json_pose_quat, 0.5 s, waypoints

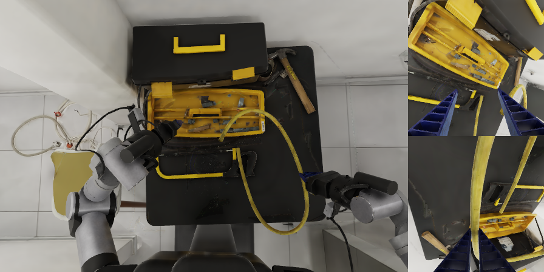R 270 -331 232, 16 36 -92, -23 92 32, 13. L 427 107 315, 45 -28 -85, 47 -73 49, 67. Camera 307 -31 1200, 10 4 -99, 0 -100 -4
{"right": {"position": [0.270, -0.331, 0.232], "rotation": [0.102, -0.101, 0.974, 0.173], "gripper": 0.013}, "left": {"position": [0.427, 0.107, 0.315], "rotation": [0.211, 0.913, 0.299, 0.179], "gripper": 0.067}}

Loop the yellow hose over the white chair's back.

{"right": {"position": [0.295, -0.250, 0.246], "rotation": [0.087, -0.203, 0.960, 0.173], "gripper": 0.000}, "left": {"position": [0.419, 0.069, 0.316], "rotation": [0.219, 0.884, 0.400, 0.103], "gripper": 0.057}}
